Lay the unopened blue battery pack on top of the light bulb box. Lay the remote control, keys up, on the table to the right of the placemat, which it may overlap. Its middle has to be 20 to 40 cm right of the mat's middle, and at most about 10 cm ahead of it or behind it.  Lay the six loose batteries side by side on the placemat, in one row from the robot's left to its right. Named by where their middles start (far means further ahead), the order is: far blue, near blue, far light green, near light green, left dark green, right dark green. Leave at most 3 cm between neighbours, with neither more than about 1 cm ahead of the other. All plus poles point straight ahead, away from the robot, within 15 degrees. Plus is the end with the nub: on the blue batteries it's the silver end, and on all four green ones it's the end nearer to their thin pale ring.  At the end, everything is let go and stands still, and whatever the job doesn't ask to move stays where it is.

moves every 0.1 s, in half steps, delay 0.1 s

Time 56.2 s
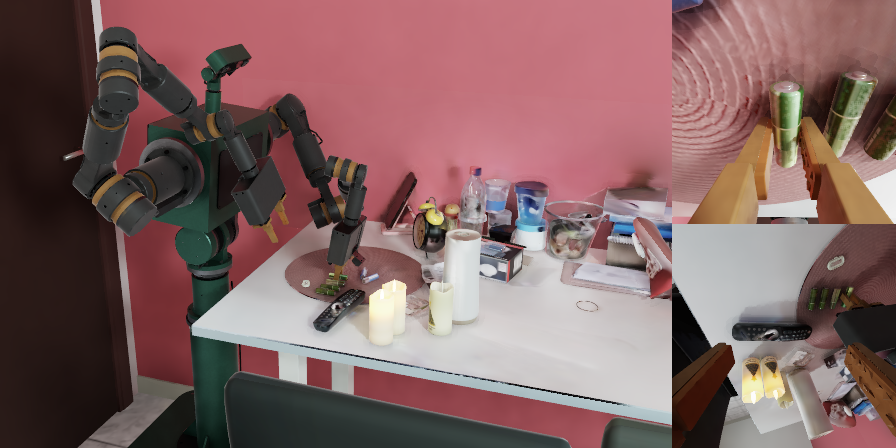C520 R469652659537591517528471592060e406545593 L501700702480598508467501406013e507670762

L500500500499500498508e488508496
Le488508496
hold
hold
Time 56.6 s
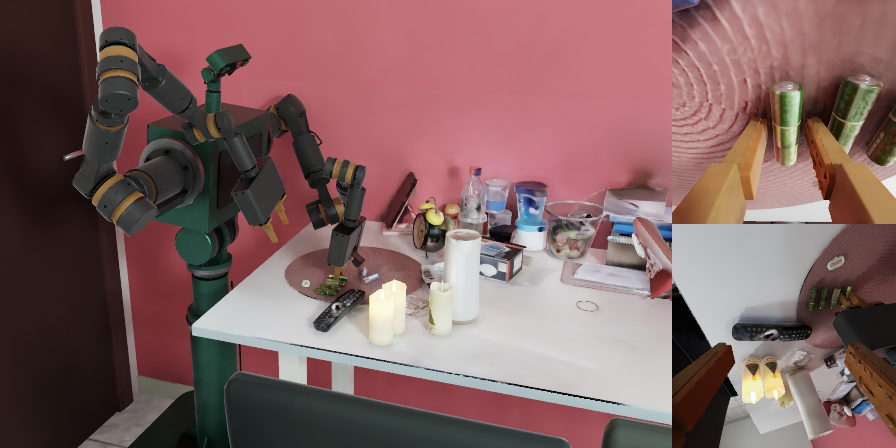C520 R469652659537591517528471592060e406545593 L501701702481598508467501406021e506671761

hold
hold
L500482500
L500464500
L515452507496516501511
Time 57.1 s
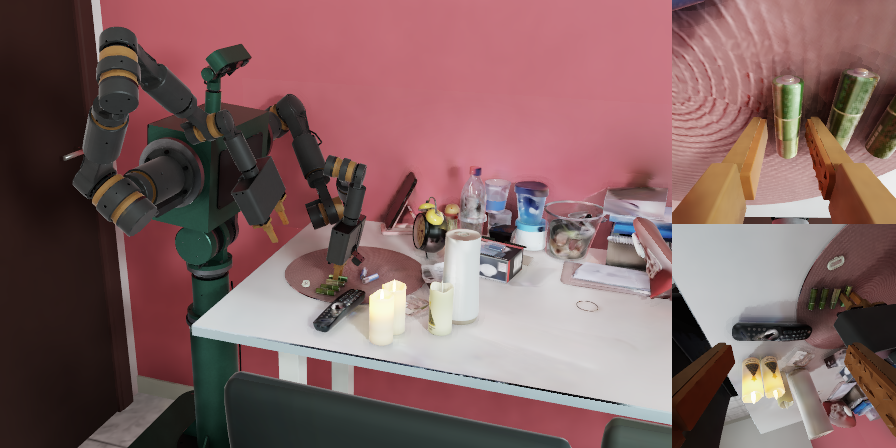C520 R469652659537591517528471592060e406545593 L501697702481598508467501406021e507669761

L531446517492532503511
L523468511487564505505
L507492502481594507500e522484509
L504500501480598505500e518488509
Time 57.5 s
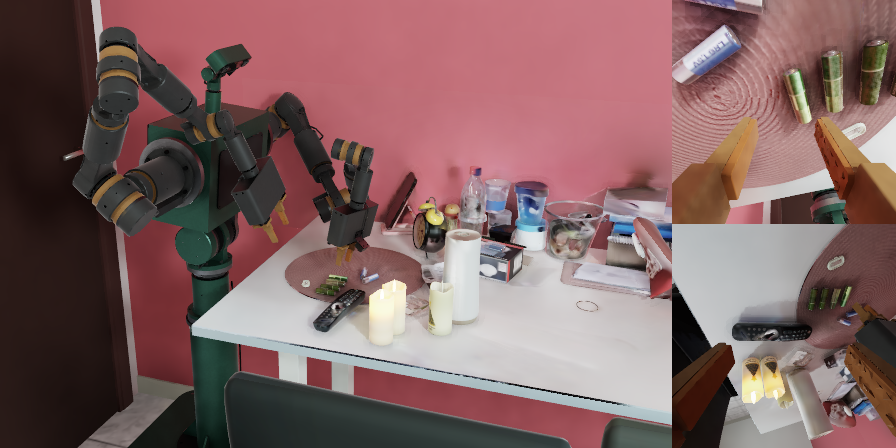C520 R469652659537591517528471592060e406545593 L505690705480598508426490434032e512664762

L502500499479598505500
L503500501489554504500
L503500501500508500500
hold
